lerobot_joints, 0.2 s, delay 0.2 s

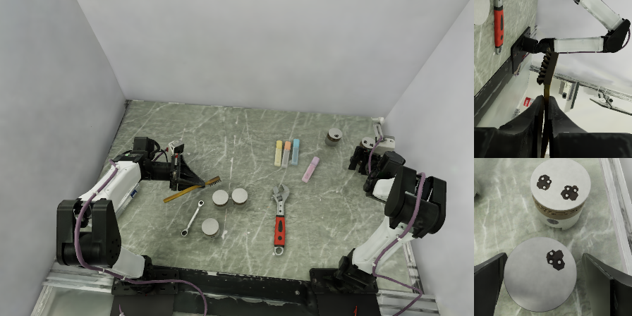R joints -26 108 41 41 -14 -7, 425 -471 33, 89 -17 -41, -19 -98 0, 80. L joints -1 89 56 -40 76 -29, 250 133 192, 6 -97 -23, 20 -21 96, 6. Camera -109 26 901, 53 0 -85, -1 -100 0
{"right_j1.pos": -25.6, "right_j2.pos": 108.0, "right_j3.pos": 40.9, "right_j4.pos": 41.3, "right_j5.pos": -13.6, "right_j6.pos": -6.7, "right_grip.pos": 90, "left_j1.pos": -0.9, "left_j2.pos": 89.3, "left_j3.pos": 55.7, "left_j4.pos": -39.5, "left_j5.pos": 75.5, "left_j6.pos": -28.7, "left_grip.pos": 7}

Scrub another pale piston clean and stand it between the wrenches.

{"right_j1.pos": -25.3, "right_j2.pos": 108.4, "right_j3.pos": 41.0, "right_j4.pos": 41.1, "right_j5.pos": -13.3, "right_j6.pos": -6.8, "right_grip.pos": 31, "left_j1.pos": -0.9, "left_j2.pos": 89.3, "left_j3.pos": 55.7, "left_j4.pos": -39.5, "left_j5.pos": 75.5, "left_j6.pos": -28.7, "left_grip.pos": 0}
